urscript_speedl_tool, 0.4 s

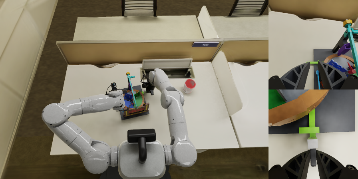R 133 1245 674, -20 98 1, -22 -5 97, 10. L -124 1018 549, -15 77 62, 97 -1 25, 25. Camera 1272, 1 87 48, 100 -1 0

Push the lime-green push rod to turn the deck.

speedl(in_tool([-0.059, -0.001, -0.013, -0.02, 0.00, -0.01]), a=5) # right
rq_move(243) # right
speedl(in_tool([0.000, 0.000, 0.000, 0.00, 0.00, 0.00]), a=5) # left
rq_move(180) # left
